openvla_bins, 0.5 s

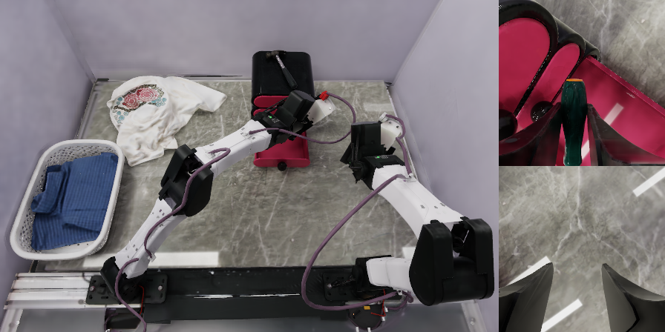R 329 -16 884, 42 -21 88, 82 51 -27, 56. L 142 -136 949, 44 -28 85, 55 84 0, 28. Camera 860, 2 -50 -86

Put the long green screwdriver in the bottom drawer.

128 128 128 128 128 128 172 126 148 162 128 128 127 0
